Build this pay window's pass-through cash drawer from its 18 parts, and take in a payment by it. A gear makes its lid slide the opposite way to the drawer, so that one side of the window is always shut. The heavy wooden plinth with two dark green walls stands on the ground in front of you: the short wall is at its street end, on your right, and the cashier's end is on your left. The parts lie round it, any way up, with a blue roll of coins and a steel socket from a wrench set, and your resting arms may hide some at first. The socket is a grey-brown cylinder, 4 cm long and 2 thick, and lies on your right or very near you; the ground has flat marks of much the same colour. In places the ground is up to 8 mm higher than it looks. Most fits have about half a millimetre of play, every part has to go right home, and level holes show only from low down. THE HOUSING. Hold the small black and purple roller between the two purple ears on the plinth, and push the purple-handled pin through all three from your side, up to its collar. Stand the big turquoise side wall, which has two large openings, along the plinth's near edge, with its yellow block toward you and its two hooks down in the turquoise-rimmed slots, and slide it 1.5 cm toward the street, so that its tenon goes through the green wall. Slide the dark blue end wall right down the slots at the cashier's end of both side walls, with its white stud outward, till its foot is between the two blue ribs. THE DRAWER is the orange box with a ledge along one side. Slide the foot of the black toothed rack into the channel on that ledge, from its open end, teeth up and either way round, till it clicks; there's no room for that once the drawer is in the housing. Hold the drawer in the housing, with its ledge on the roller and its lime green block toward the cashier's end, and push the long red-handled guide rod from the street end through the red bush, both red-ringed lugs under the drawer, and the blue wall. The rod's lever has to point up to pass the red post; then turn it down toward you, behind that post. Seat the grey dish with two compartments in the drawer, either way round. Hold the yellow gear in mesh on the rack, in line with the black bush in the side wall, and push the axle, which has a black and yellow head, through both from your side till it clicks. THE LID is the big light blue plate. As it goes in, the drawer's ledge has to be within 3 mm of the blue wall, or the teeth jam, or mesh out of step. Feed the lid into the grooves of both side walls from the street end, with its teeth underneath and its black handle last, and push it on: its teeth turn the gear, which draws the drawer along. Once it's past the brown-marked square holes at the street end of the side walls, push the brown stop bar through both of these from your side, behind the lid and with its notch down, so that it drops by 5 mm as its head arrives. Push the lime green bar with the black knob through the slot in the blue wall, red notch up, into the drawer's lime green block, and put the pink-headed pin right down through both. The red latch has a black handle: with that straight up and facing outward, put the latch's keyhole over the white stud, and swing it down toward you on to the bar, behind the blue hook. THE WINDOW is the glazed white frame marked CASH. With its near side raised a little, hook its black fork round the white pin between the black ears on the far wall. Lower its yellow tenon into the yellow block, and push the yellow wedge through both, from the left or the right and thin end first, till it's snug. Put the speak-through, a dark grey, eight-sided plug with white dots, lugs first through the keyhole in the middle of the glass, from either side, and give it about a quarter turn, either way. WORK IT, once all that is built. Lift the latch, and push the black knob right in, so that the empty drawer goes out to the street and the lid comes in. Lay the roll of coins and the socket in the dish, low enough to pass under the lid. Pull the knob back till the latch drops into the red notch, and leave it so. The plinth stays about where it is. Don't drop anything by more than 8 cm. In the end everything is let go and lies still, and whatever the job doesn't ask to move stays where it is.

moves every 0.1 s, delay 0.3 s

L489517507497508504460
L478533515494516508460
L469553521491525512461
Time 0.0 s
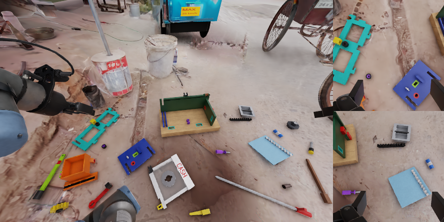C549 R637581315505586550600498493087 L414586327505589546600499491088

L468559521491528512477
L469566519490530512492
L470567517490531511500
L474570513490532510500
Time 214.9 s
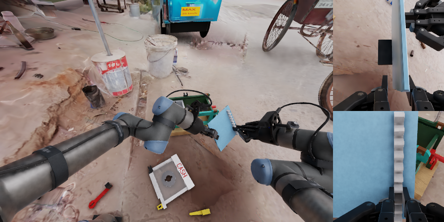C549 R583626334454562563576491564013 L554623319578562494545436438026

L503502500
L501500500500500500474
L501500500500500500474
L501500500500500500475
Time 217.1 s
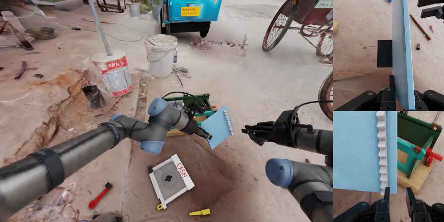C549 R589616327452564560575494566026 L546626320577563495536449422007

R491487524471489505500 L490502490528514500493
R500517505468491504500 L494501488528513501493
R505533496466493504500 L495501487528513501493
R509541484464494505500 L495500486528512501493
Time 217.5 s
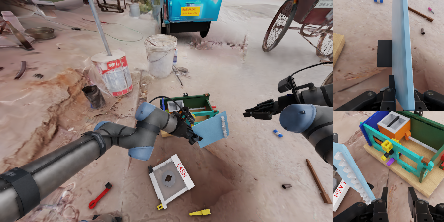C549 R586602338442575532564518575030 L537627319577564500519478404007

R508535482464494506500 L495500486528512501493
R507524482469494506500 L494498486528512502493
R505517484474495505500 L494498486528512503493
R503507491486497503500 L501494492528512503493
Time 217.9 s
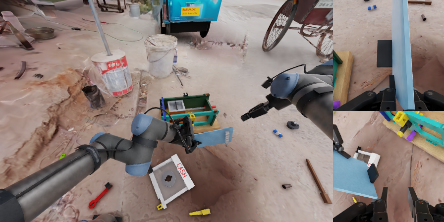C549 R588613335436576492555553564030 L535627314577563511503513401007

R502503496495499501500 L509492498527513502493
L527489513520513500493
L540489524513512499493
L551490530508511498493
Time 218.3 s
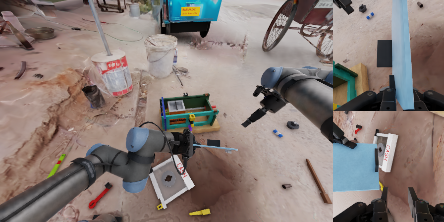C549 R589618331433567467548573549030 L534626310577560521487547413007

L551493528508511498493
L544497522506509498493
L536499517505507499493
L519500508502504499493
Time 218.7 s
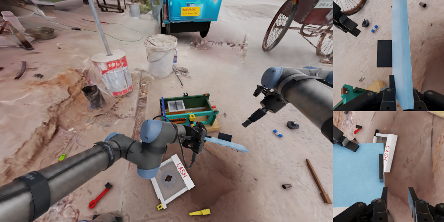C549 R590618331433567468548572549030 L548622319581555519475562425007

L508500503
hold
hold
hold
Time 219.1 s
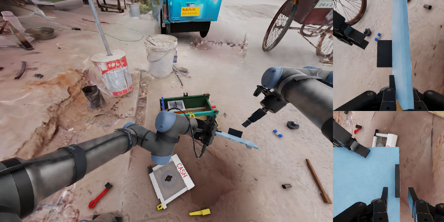C549 R590618331433567468549572549030 L560622324583553515470566431007

R492507496
R484515492
R481517492
R484514494
R487512495
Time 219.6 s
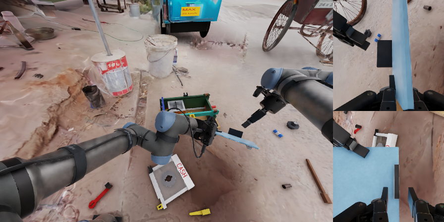C549 R588620330433567468549572549030 L560622324583553515470566431007

R487512494
R490509496
R492506498
R495503499
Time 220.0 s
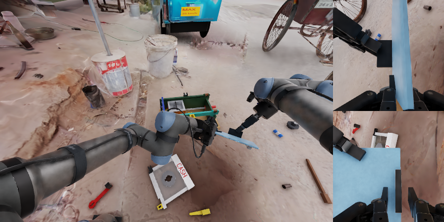C549 R583625327433567468549572549030 L560622324583553515470566431007

R497502499
R499501500500500500470
R499500501500500500470
R499500501500500500470
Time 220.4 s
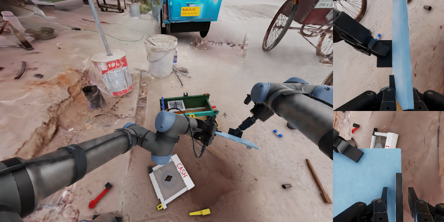C549 R580628326433567468549572549030 L560622324583553515470566431007

R499500501500500500485
R499500501500500500489
R499500501500500500489
R499500501500500500489 L500500500500500500514
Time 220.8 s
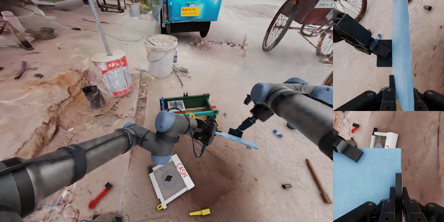C549 R580628325433567468549572549010 L560622324583553515470566431007

L500500500500500500510
L500500500500500500510
hold
hold
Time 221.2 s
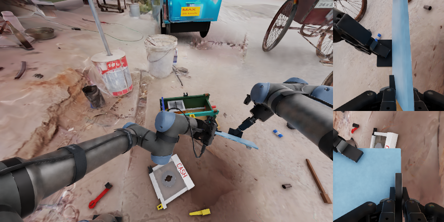C549 R580628326433567468549572549010 L560622324583553515471566431012

hold
hold
L481488496
L461475493
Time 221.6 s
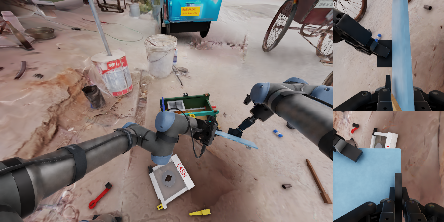C549 R580628326433567468549572549010 L560622324583553515471566431017

R507501513503502495490 L441465496501500501500
R515501526505503491490 L437466502
R524500542508506485490 L432469506500500502500
R527499549509507484490 L432470506
R529496554511510483490 L438472501500500500500
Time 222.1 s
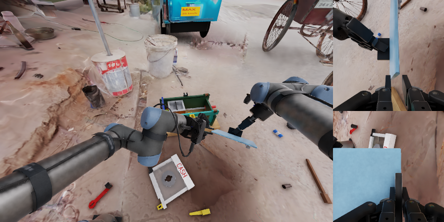C549 R581628328435570470552569550010 L545614323583554515470566431017

R529495554511511484490 L444472497501500498500
R530495554512512484490 L467483496
R530497554512513485490 L486492499
R530498554513514486490
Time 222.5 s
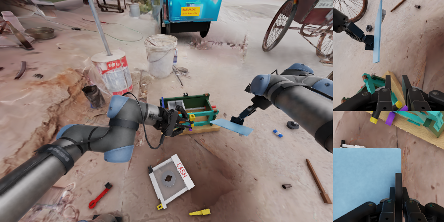C549 R591627347449585486569551551010 L521603324583555514469565430017

R530499554514516487490
R530496554515517488490
R530493553515517489490
R530489551516518491490
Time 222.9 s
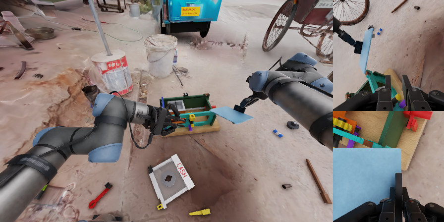C549 R602626367465593508585528544010 L515600323583554515470566431017

R531484552518519492490
R527499547517518494490
R523517542514515495490
R512537526508509498490
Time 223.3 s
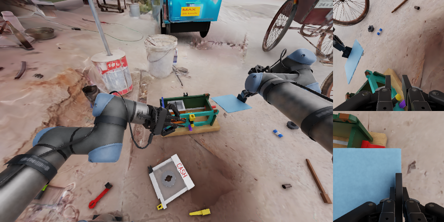C549 R613622387482593534596509528010 L515600323583554515470566431017

R505543513503504499490
R500540503
R500532501
R500517500
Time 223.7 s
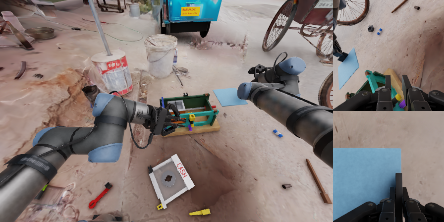C549 R620629401494586550599500512010 L515600323583554515470566431017

R500508499
hold
hold
R498501499500499501490
